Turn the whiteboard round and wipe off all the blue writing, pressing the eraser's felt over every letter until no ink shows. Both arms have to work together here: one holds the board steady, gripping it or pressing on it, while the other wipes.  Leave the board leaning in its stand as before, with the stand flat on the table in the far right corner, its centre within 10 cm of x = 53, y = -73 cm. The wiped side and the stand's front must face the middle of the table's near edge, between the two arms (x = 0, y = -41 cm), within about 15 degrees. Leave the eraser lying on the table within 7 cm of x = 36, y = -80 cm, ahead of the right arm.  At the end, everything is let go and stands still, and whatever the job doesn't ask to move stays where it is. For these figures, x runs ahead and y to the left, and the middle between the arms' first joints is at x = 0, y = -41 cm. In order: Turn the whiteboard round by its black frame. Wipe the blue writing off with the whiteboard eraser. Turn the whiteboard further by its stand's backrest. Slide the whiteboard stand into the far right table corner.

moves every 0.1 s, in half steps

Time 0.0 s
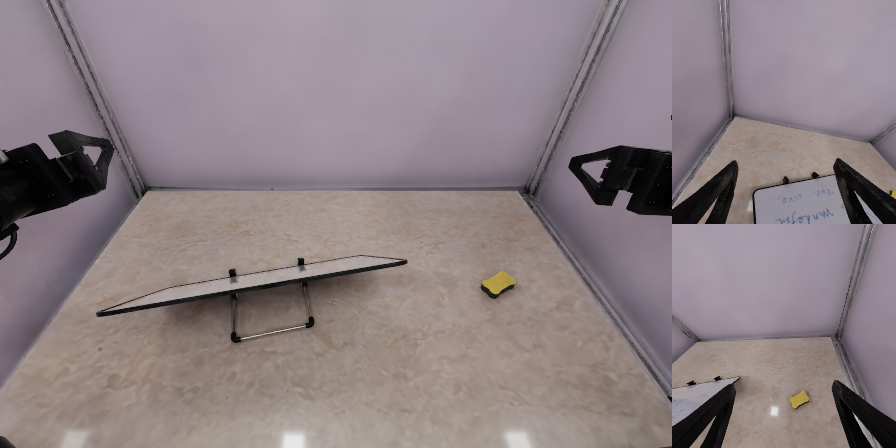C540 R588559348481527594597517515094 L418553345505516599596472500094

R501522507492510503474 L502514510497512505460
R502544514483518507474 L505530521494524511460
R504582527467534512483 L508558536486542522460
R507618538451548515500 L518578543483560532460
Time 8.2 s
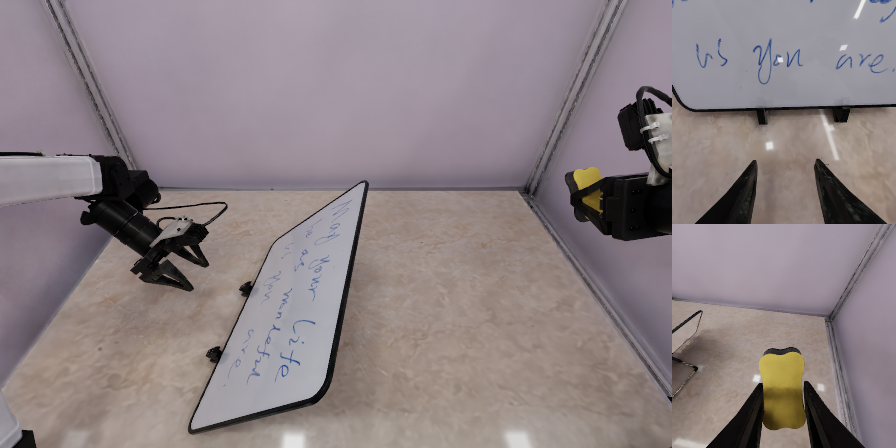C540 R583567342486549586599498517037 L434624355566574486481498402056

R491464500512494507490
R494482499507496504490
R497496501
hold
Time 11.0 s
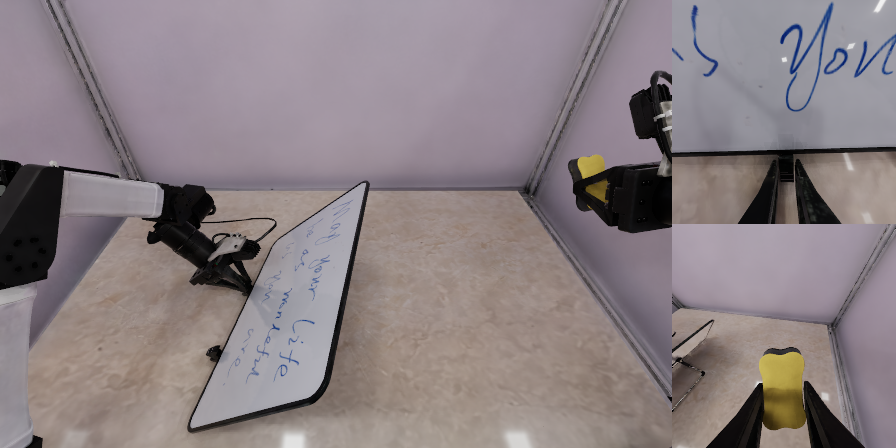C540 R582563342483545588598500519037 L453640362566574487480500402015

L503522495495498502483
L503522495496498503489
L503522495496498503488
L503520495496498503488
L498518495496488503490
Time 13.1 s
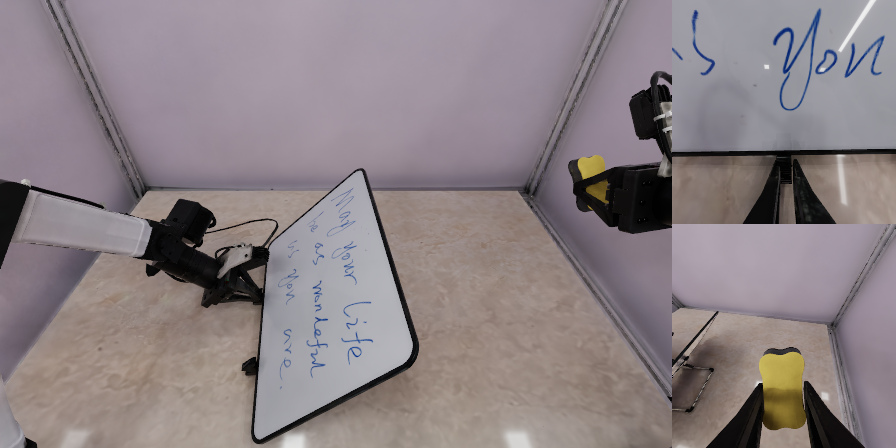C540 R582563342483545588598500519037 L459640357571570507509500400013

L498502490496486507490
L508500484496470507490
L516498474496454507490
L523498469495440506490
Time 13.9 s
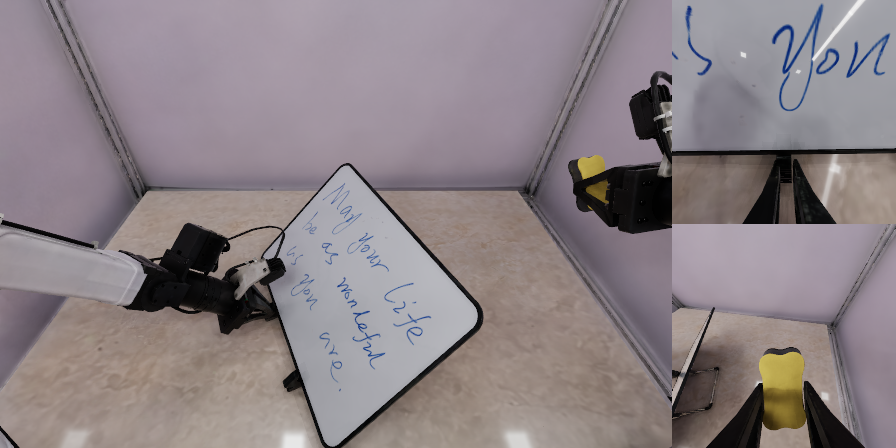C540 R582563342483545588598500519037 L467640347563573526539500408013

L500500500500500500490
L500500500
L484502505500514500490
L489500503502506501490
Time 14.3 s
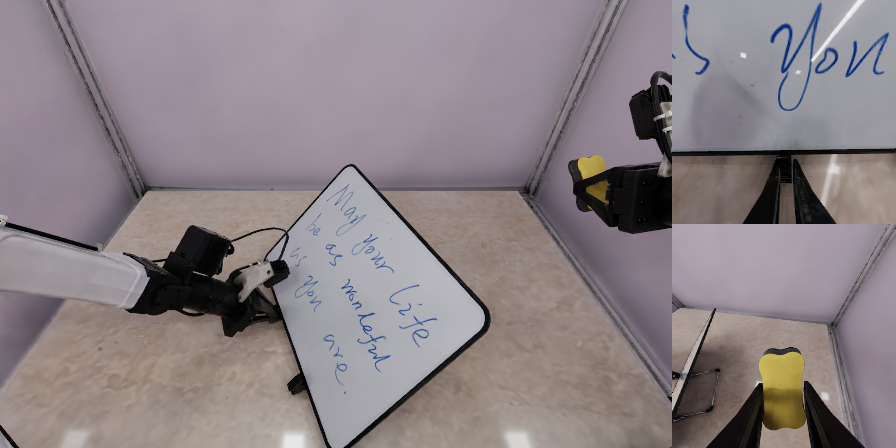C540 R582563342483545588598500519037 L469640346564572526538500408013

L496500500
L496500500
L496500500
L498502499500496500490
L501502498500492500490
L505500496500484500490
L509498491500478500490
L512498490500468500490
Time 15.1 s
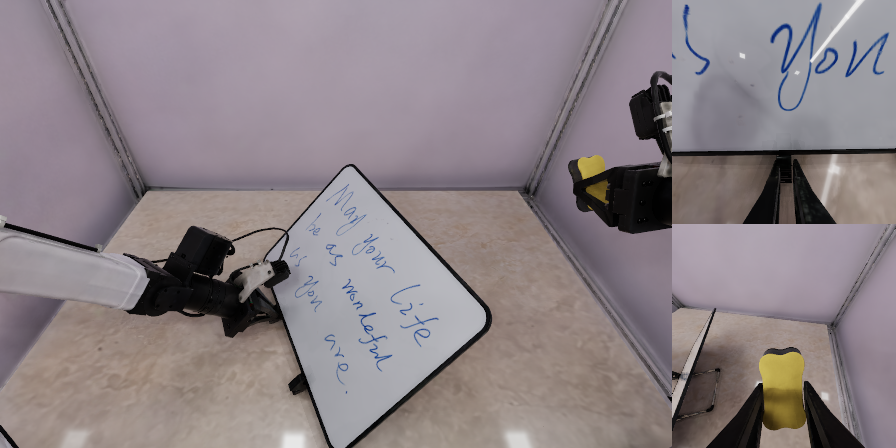C540 R582563342483545588598500519037 L469640346563573528541500409013

L515498488500462500490
L518498487500456500490
L520498488500452500490
L520498488501448498490
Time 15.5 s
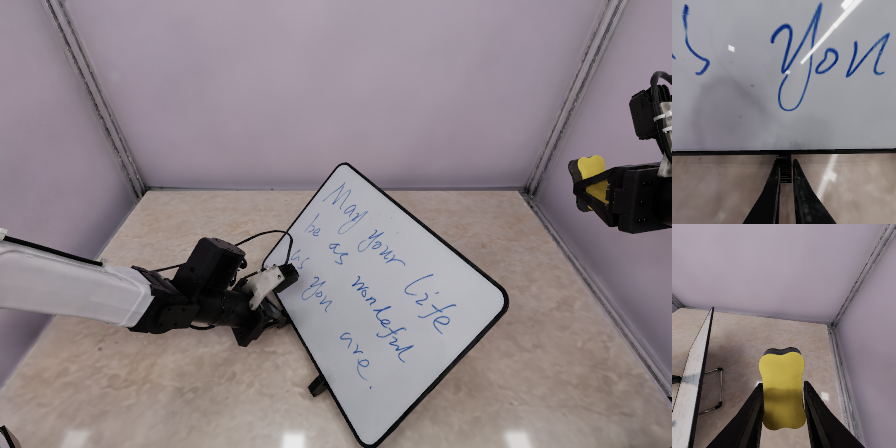C540 R582563342483545588598500519037 L474640343558573536553500415013

L519498490503446499490
L518498491503444499490
L517498493503442499490
L518498496503442499490
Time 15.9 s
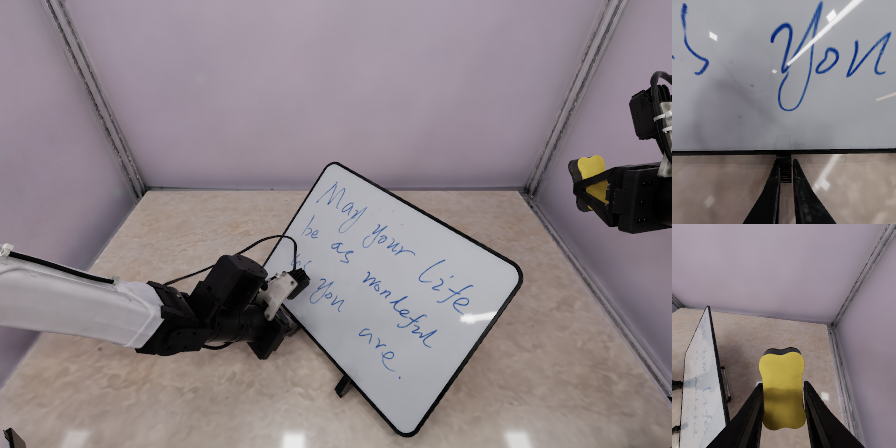C540 R582563342483545588598500519037 L479640339550574546567500426013

L521498500505442498490
L523498503504442500490
L523498503504442500490
L522498500504440500490
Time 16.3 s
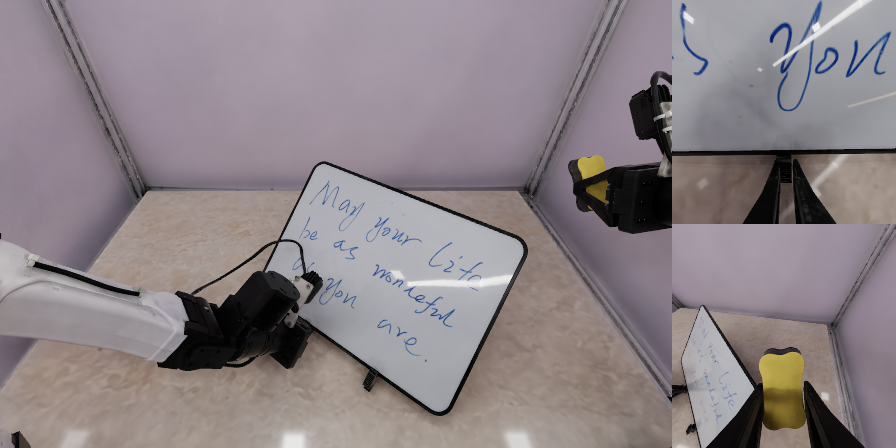C540 R582563342483545588598500519037 L486640337540574554580500440013

L521498500506440501490
L521498500506440501490
L521500500506442501490
L521500500508442502490
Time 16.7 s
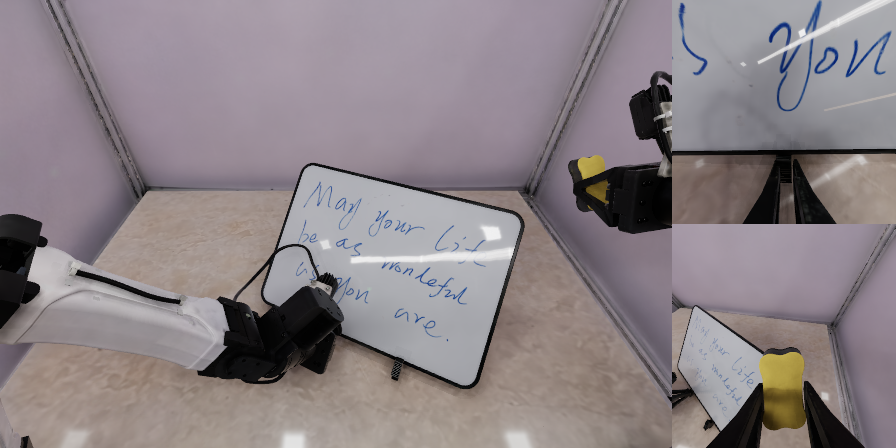C540 R582563342483545588598500519037 L493640336528574561591501458013

L522500498508444502490
L522500498508444502490
L522500498507444504490
L522500496509446505490
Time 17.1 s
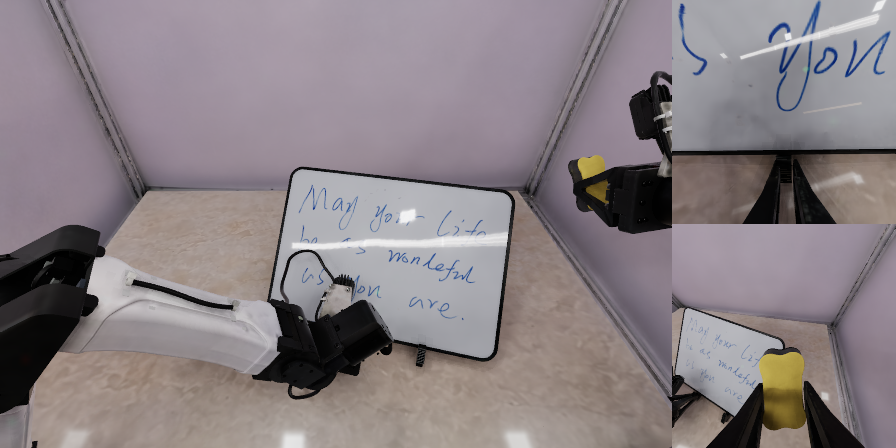C540 R582563342483545588598500519037 L500640334516574566597501476013

L524500492509448505490
L520502492509450505490
L514502494508456506490
L505502494508462506490
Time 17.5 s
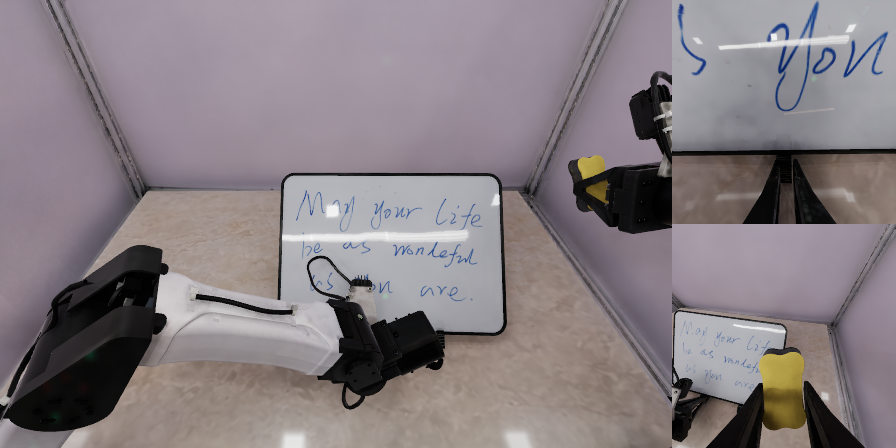C540 R582563342483545588598500519037 L510640334501573568600500498013

L500502496508468506490
L496502495508472506490
L496502495508476506490
L496502495508478506490
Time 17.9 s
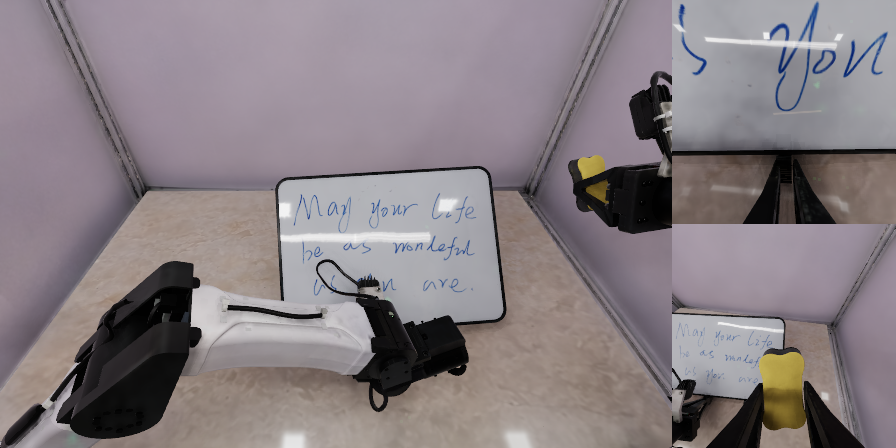C540 R582563342483545588598500519037 L513640334493573568600500509013

L491502495508484506490
L493504496508486506490
L495504497508486506490
L496504498508486506490
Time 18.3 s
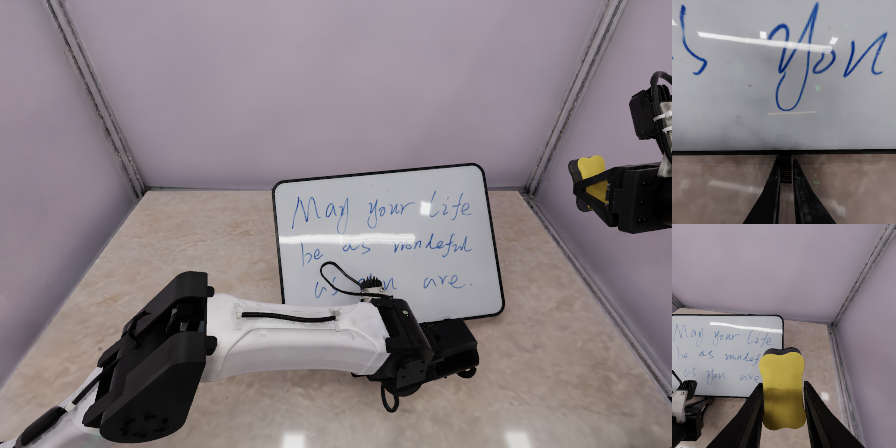C540 R582563342483545588598500519037 L514640334490573567599501514013

L493504496508490506490
L488504496508494506490
L486504497508496506490
L486504497508496506490
L486504497508496506490
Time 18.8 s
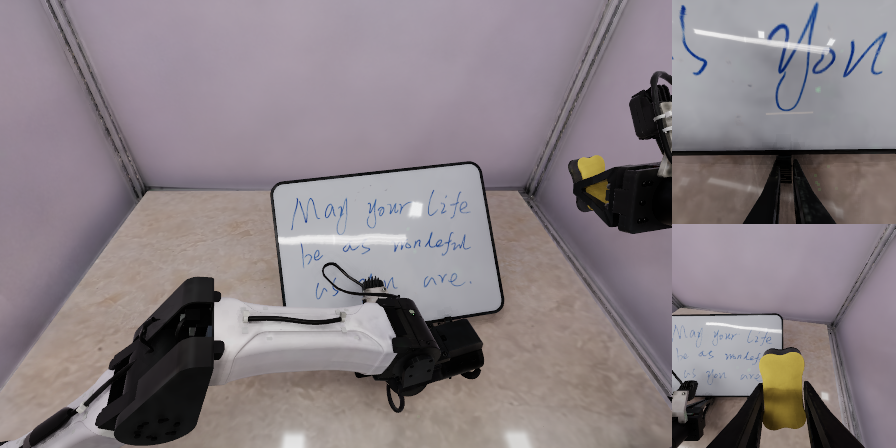C540 R582563342483545588598500519037 L515640333488573567599501517013

L488504498508496506490
L487504500505496507490
L488504501505498507490
L490504502502500505490
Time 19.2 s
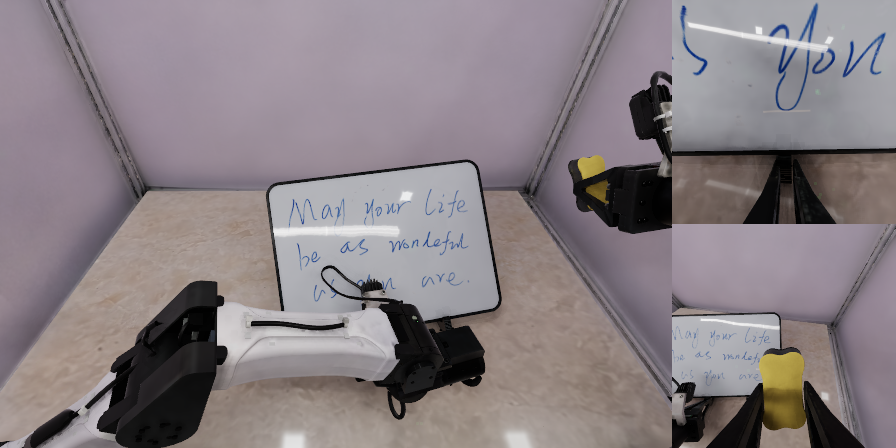C540 R582563342483545588598500519037 L514640333486571569598500519013

L491504500
L493504501
L493504501
L493504501
L493502501
L493502501
L493502501
L493502501
L493502501
L493502501
L493502501497500505530
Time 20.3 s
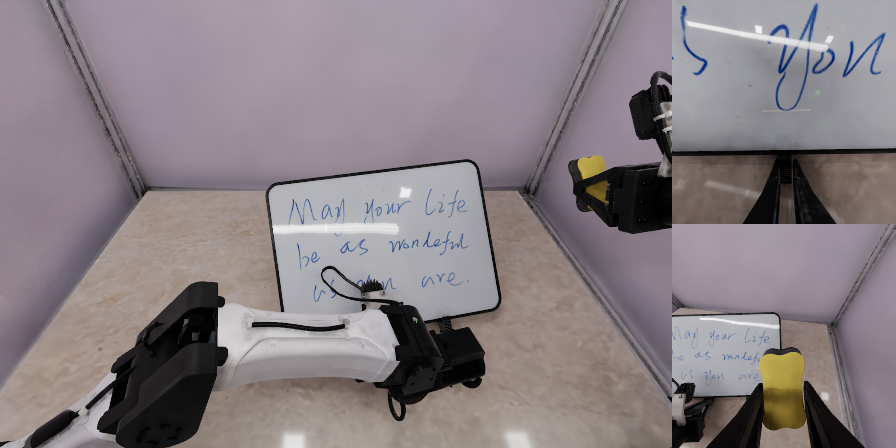C540 R582563342483545588598500519037 L514640333486570570598501519014

L493502501497500505530
L495502502498500504527
L517486507501500489500
L528472508504502484500
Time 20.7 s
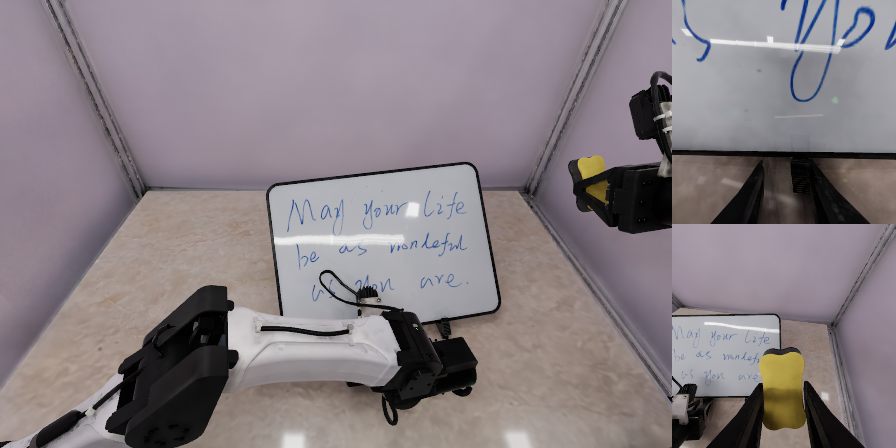C540 R582563342483545588598500519037 L510644332479570568598510519042

L528474508502502483500
L526474507502500483500
L527460496502500483500
L525444486503500486500
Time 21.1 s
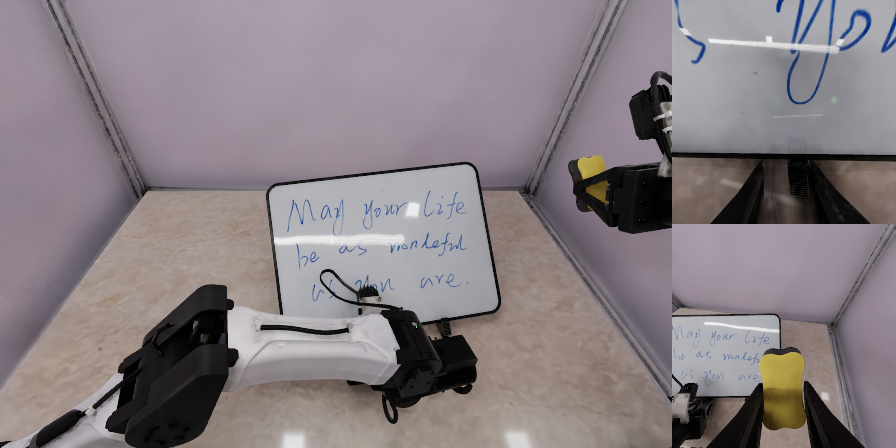C540 R582563342483545588598500519037 L511644333480570568598509519042

L527410478502508479507
L529378475501516473507
L503352490495530461500
L487338507492542451500
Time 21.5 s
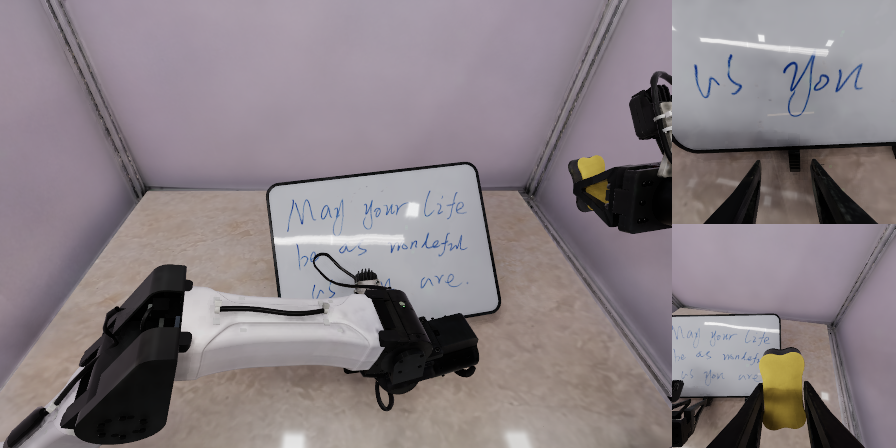C540 R582563342483545588598500519037 L509630331491573567599502512048

L456352529490550445500
L446364555490552438500
L432394566492556437500
L431416559496562439500
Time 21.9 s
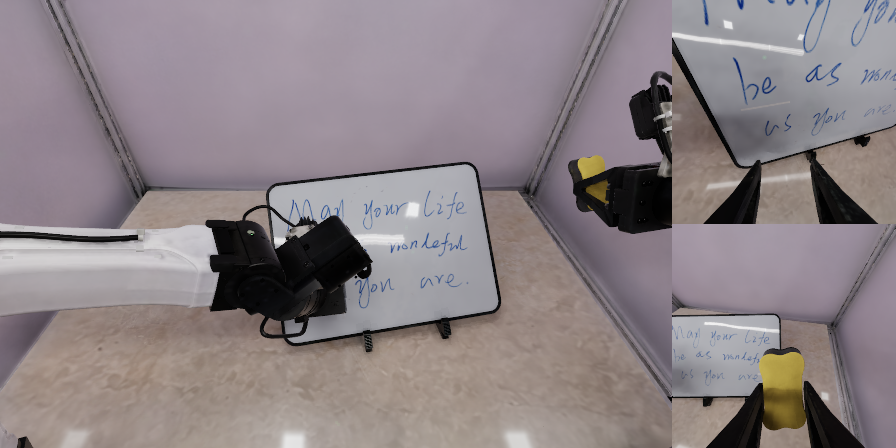C540 R582563342483545588598500519037 L490612339520577560597477496048

R475520500498500499490 L437430546502568436500
R452538502496502500490 L444428538508570432500
R411570498494504499490 L457420534518572428500
R392584500497510501490 L466414530525572427500
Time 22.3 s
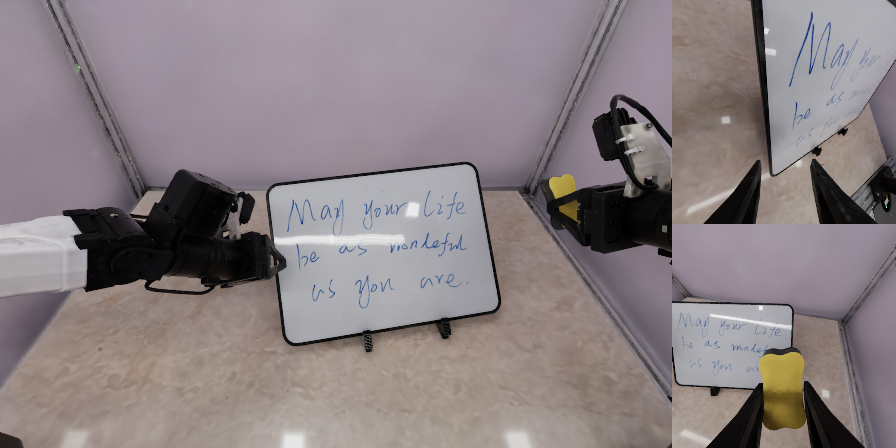C540 R572571340478549584597499526037 L471606348552568552585452479048

R388592493503518504490 L480410530530572425500
R395596490504526505490 L484408530535572426500
R406590473511530508490 L489416542536574426500
R412584461518528514490 L491426552538576427500
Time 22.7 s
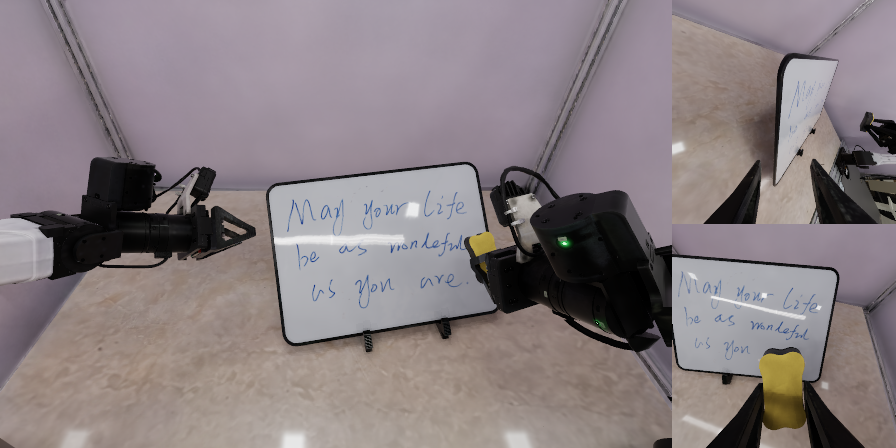C540 R551592334480555581596494527037 L460598358580542544559431458048

R436570450522526518490 L500464556533574438500
R452560450522524518490 L506486553531570446500
R472536463521522520490 L516476538532560456500
R483520473519520519490 L519470524532550465500
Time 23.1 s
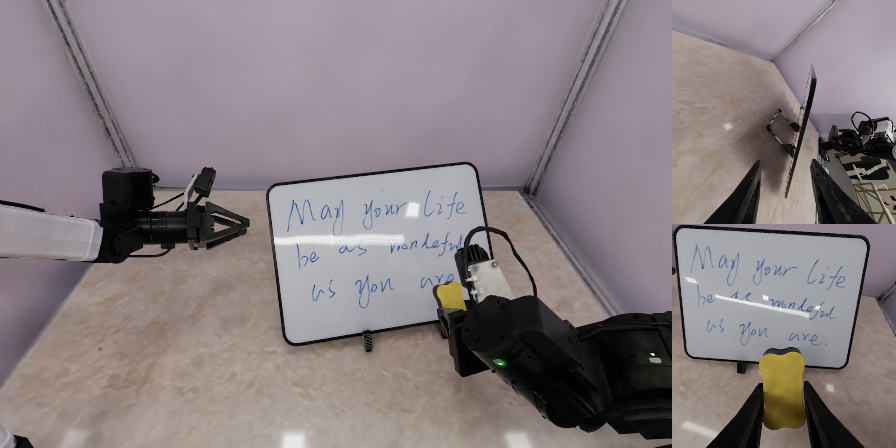C540 R541605324480550584597496525037 L458603370595520525531422445048

R498502490517518516490 L519460503526538475500
R506492501514516512490 L516458495523528483500
R509488505511512508490 L514464491515520488500
R509490505509510505490 L510474494511514492500
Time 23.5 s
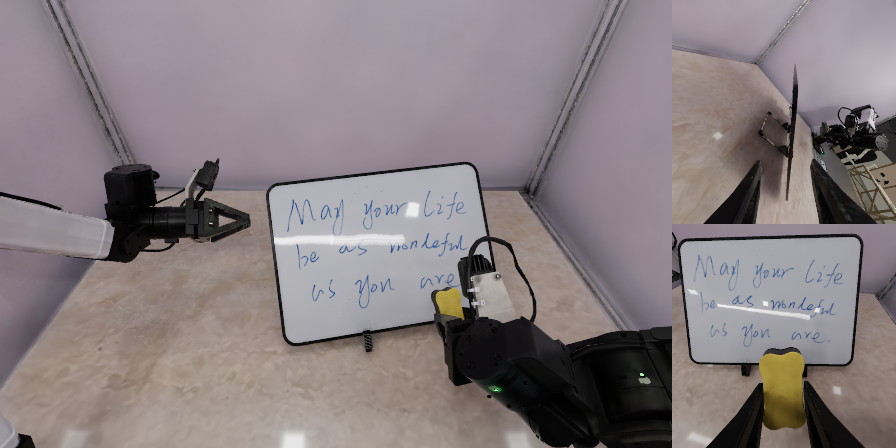C540 R540606323481547586598501521037 L459600370598511518520425437048

R509492505508508502490 L508482497505512494500
R509490505509508500490 L508486497505510496500
R507492504507506499490 L507488499505508496500
R506496501504504500490 L505496498
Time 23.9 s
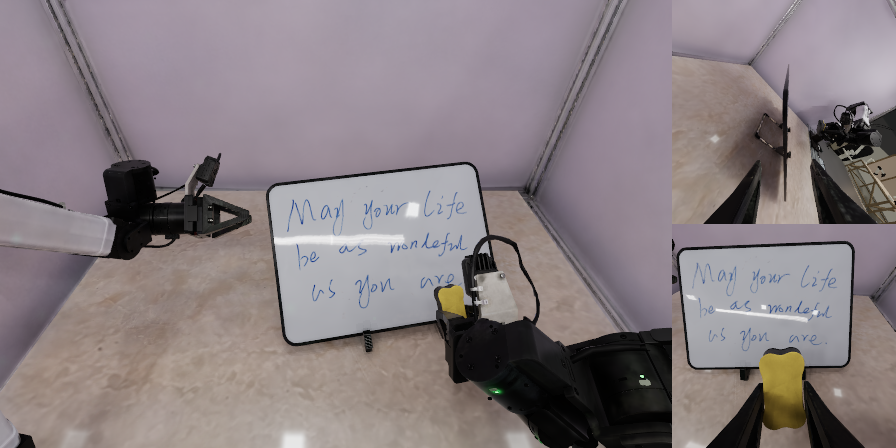C540 R541604323483544588598501519037 L459598370599509514516427434048

L503500499
hold
hold
hold
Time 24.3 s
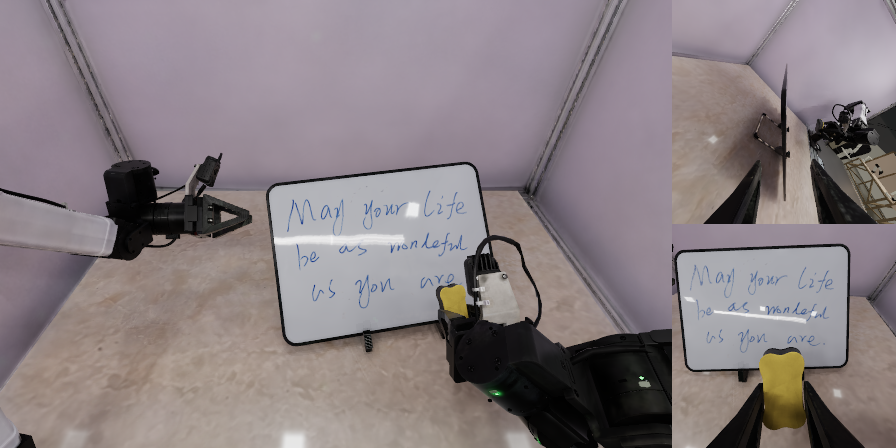C540 R542604323484543589598501518037 L460598370599508513515427434048

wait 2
R476494515 L510502503497500501496
R455486530 L520504506497502501500
R417474558498500499490 L531506510497504501489
R387454578 L537510511497504501491
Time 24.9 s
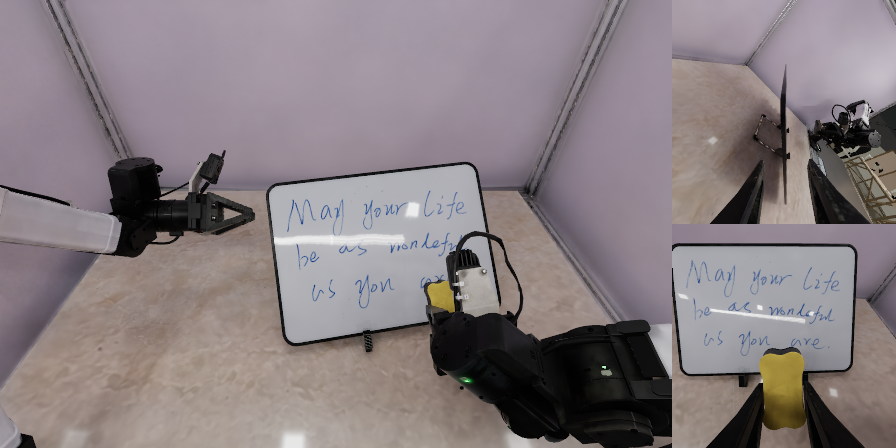C540 R536604328487544589599497516037 L462598371599508511513427433040

R367442590499498506490 L537512508497502501494
R361442592499496506490 L529510509
R364448591498494504490 L525504509
R368452591496494503490 L524502510
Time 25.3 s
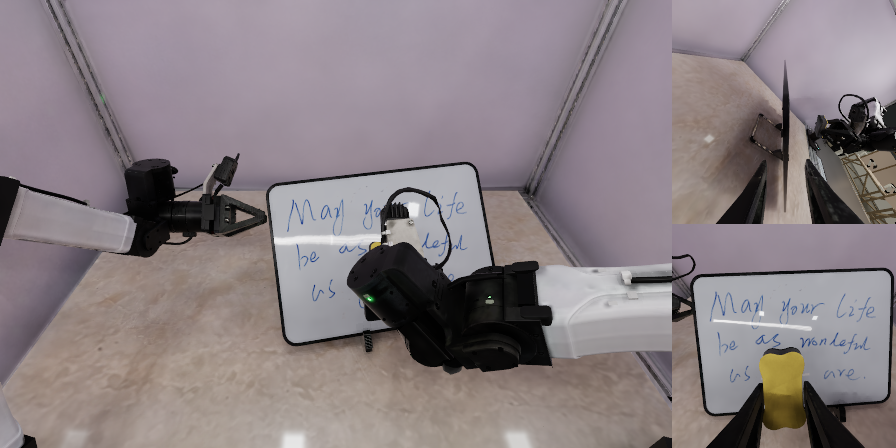C540 R516597342488543590599500513037 L467599371599508509512426434037

R376462591496494500490 L524500510
R386470589495494497490 L526502511
R398490587494494495490 L521504511
R405504586493494492490 L519504510499494502500
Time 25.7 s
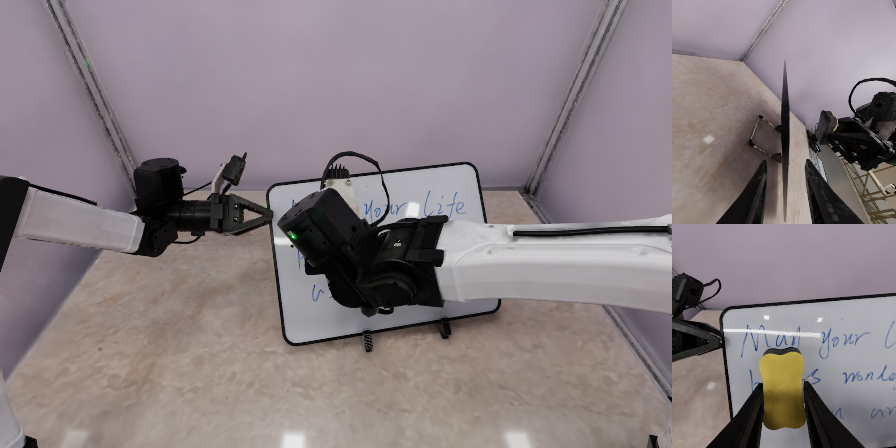C540 R497592356488541590599503512037 L470599371599508509512426433037

R421512578493492492490 L515502510500494500500
R432514570493492492490 L511502508
R452512552493492492490 L509502509500494500484
R463506540494492495490 L504502509500494500484
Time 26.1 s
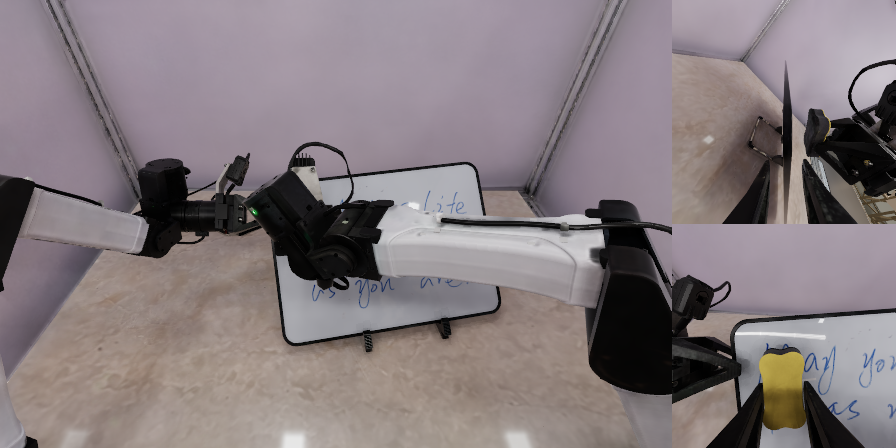C540 R486594366488542590599501513037 L472599372599508509512426434027

R479504523494492495490 L503500506500496500489
R491502513494494495490 L503500506
R495500509495494497490 L502502505
R497500510495494497490 L502502505
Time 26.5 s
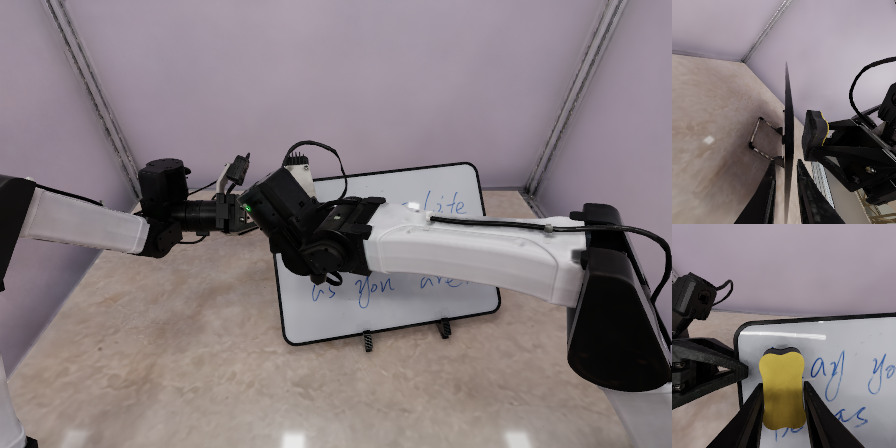C540 R484594368488543590599500513037 L472599372599508510513426434021

R497500510496494498490 L501502503
R497500510496494498490
R498500508
R497500505
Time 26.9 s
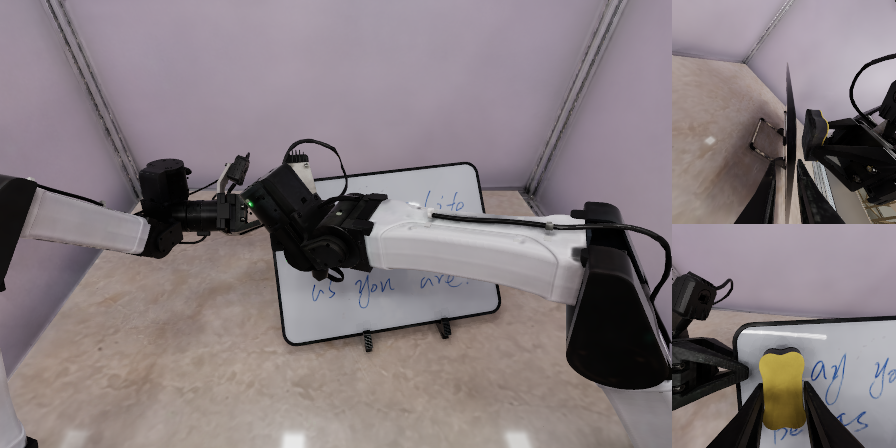C540 R484594369487544589599500515037 L472599372599508511513426434021

hold
hold
hold
hold
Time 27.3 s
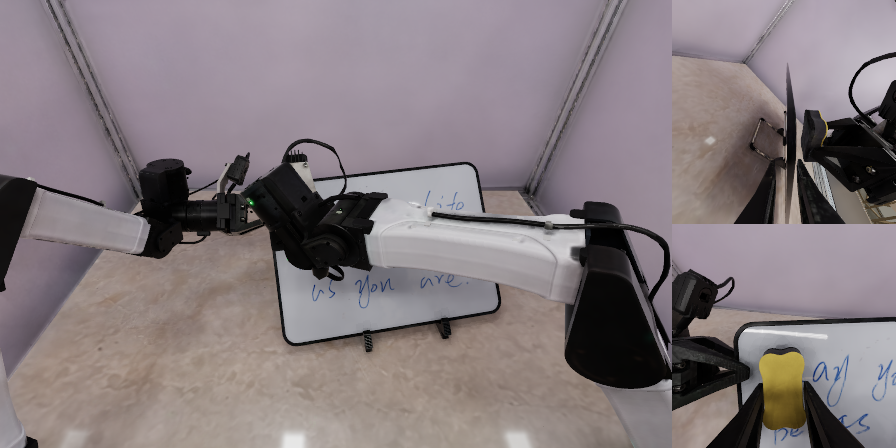C540 R484595369486544588599500516037 L472599372599508511513426434021

hold
hold
R497506505 L500500500499500502480
R492514511 L500500500499500502480
R486524522 L500500500499500502490
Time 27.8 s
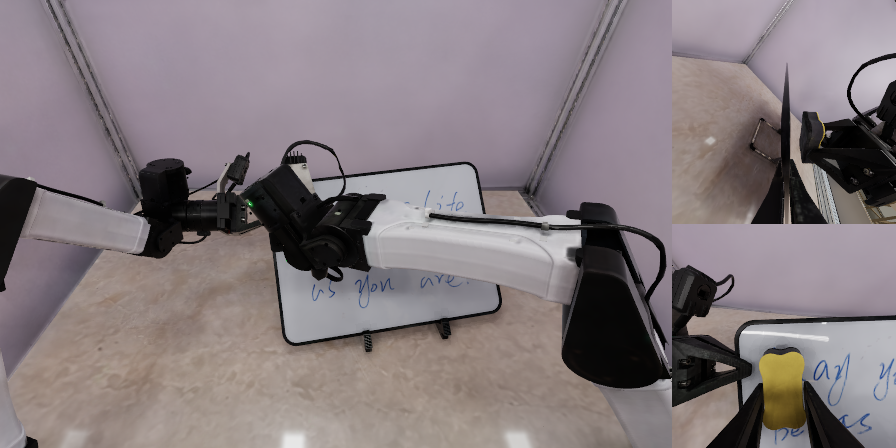C540 R483596369486545588599499516037 L472599372599508511513426434006

R484532530502502501490
R510524528 L500500500499500502496
R535512523 L500502500499500502495
R565504518504502505490
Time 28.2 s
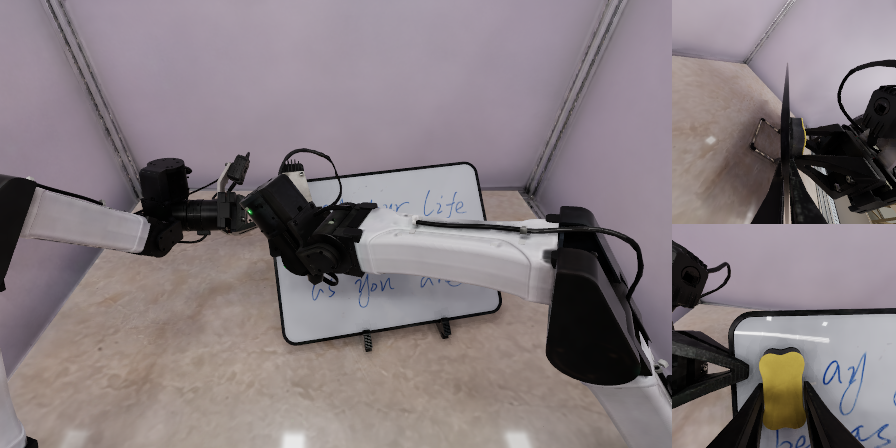C540 R483600371486544589599498516037 L472599373599509512514426434006

R594506520
R612504527 L500500496
R617502530 L500500496
R616502529 L498500495
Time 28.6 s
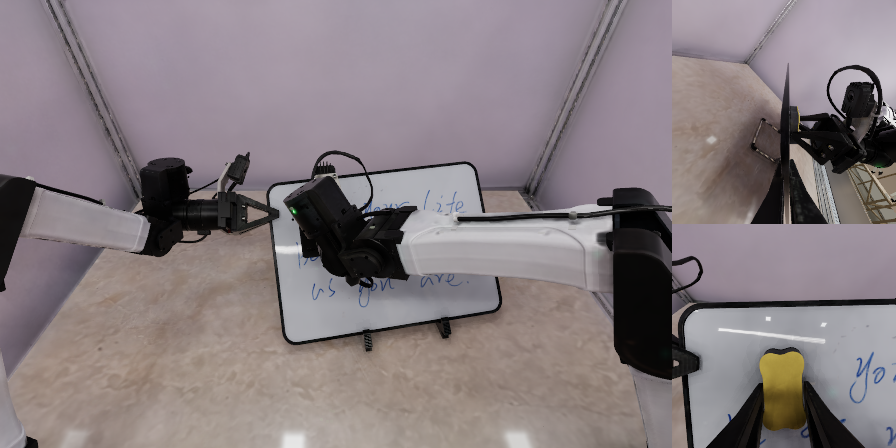C540 R497602372486544589599499516037 L472600373599509512515426434006

R615504526 L499500493
R617504527 L499500493
R622502530 L499500493
R627502533 L498500495
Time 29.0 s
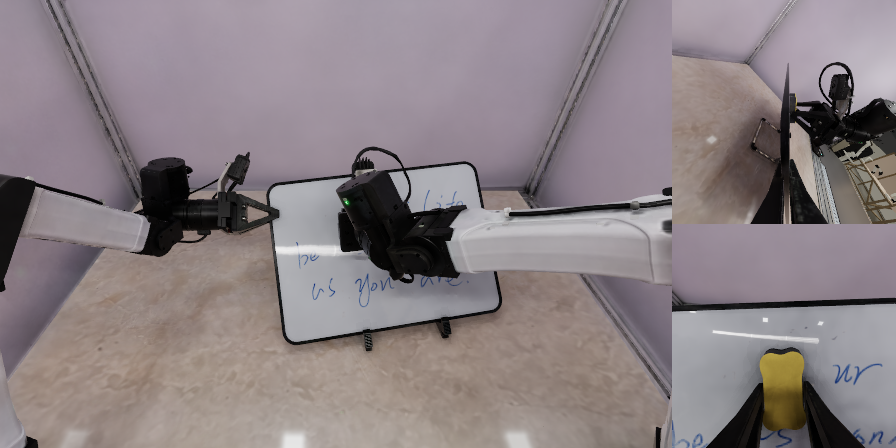C540 R510601375486544589599500516037 L472600373599509512515426434006

R629502534 L498500495
R632504533 L499500493
R629508529 L501500494
R638512525 L501502494
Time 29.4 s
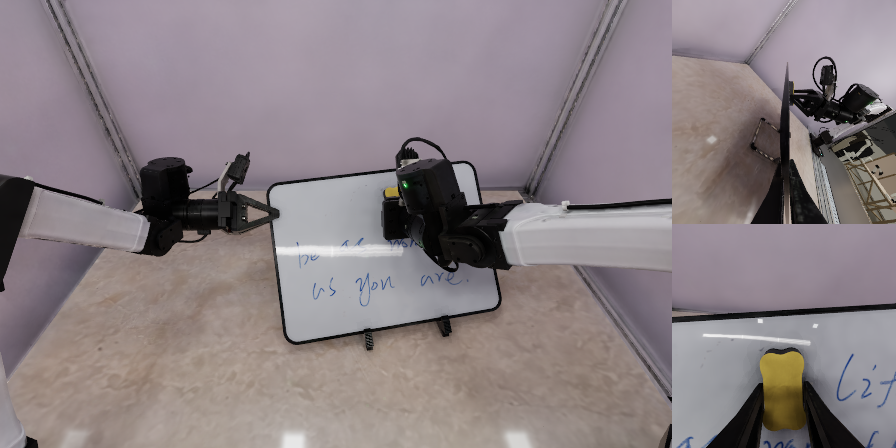C540 R531600380486543589599502515037 L472599373599509512515426434006

R645518520 L498502495
R652522516 L498502495
R655524514 L500502496
R625540489498496495490 L501502494
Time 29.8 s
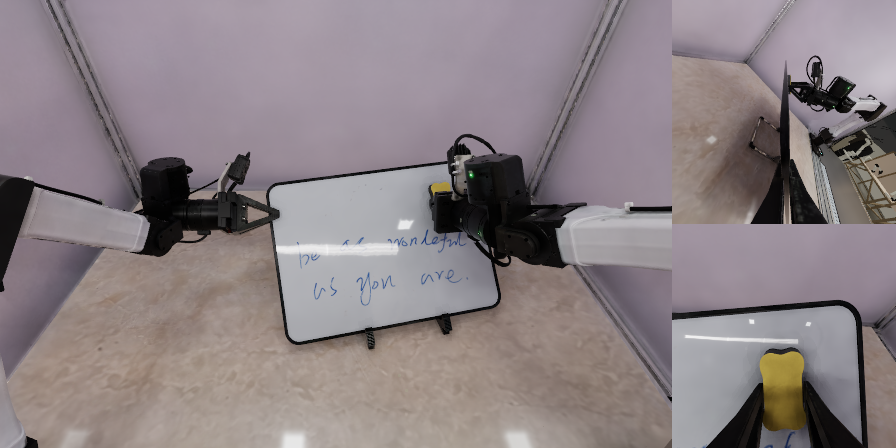C540 R554601384488543590599502512037 L472599373599509512514426434006

R596554464497494496490
R541572431499492497490
R503578413501492498490
R448560423502494501490
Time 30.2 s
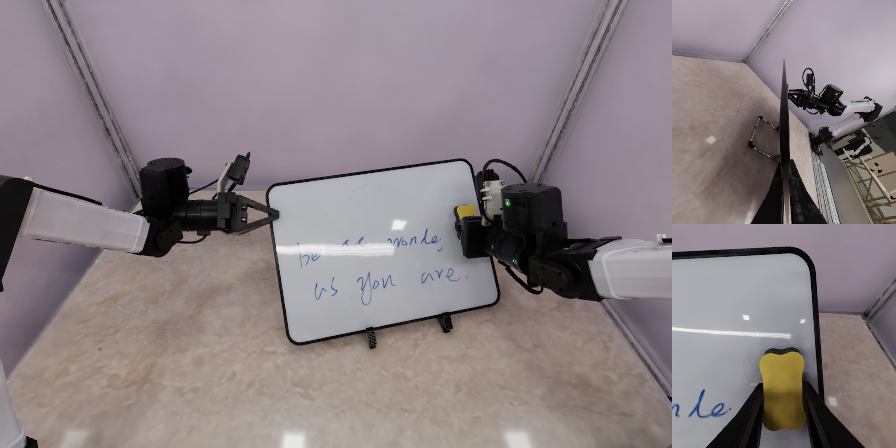C540 R563611376488544589599500514037 L472599372599509511514427434006

R405538439
R375516459
R370504472504506505490
R371492487504510505490
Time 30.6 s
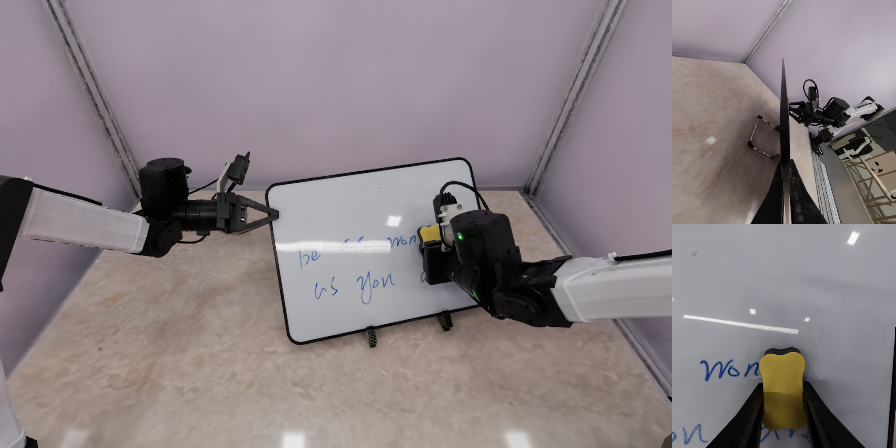C540 R542615368483545588598498520037 L472599372599509511514427433006

R374490490503512504490
R378490492501512503490 L501502503
R380492491499512502490 L501502503
R379498489497512501490 L501502503
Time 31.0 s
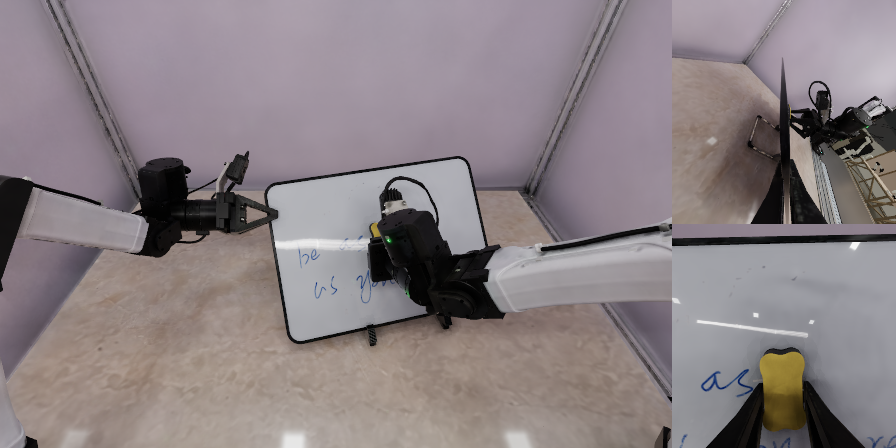C540 R519611368483542589598499519037 L472599372599508511514427433006

R381504485497512501490
R381514476496510498490 L502502501
R383526468496510498490
R387534461496508495490
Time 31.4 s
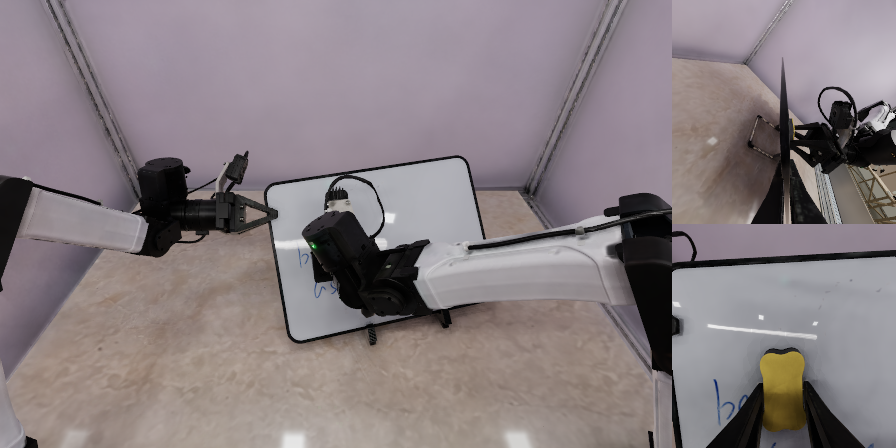C540 R496609366483541590598501518037 L471599373599509512514427433006

R390540456494508495490 L504502502
R438560438494508495490 L504502500
R483576421494508495490 L504502500
R546588413495508493490 L503502499
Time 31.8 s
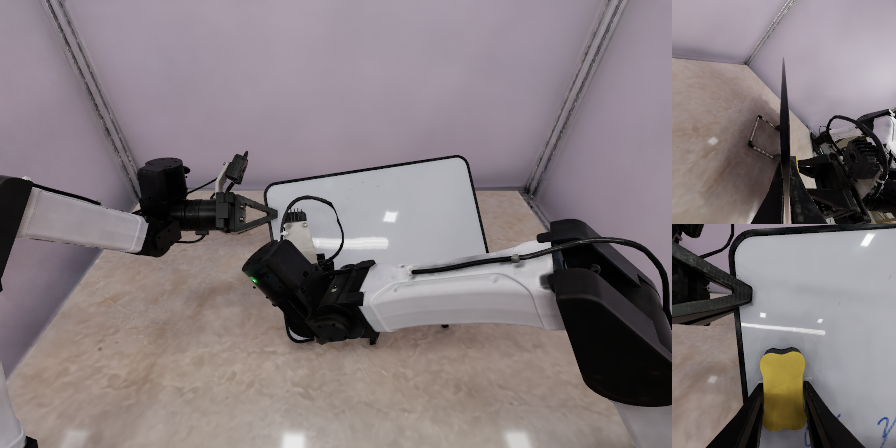C540 R483615356483543589598500518037 L471599373599509512515428433006

R578580417498508495490 L503502499
R616556450499508497490
R640518488502510505490
R653490519505512512490
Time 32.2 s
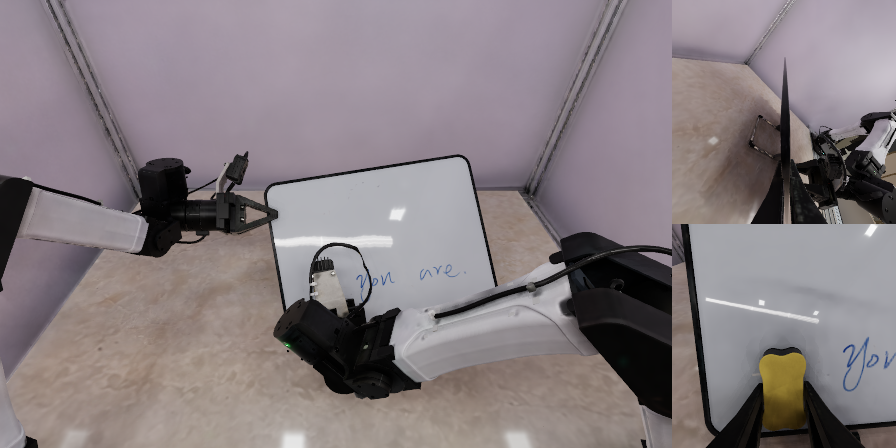C540 R499629345487547587598493518037 L472600373599509512515427433006

R652476533506510514490
R642472536508504515490
R635474535507500513490
R629474534508498511490
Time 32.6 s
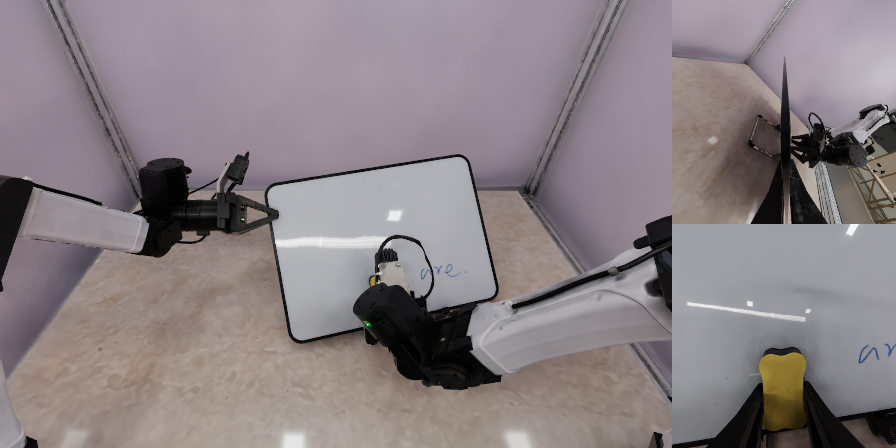C540 R523629350490547588599496514037 L472600373599509512515427433006

R628474536508496511490
R623478533507496508490
R619484531507494508490
R610488526508492506490
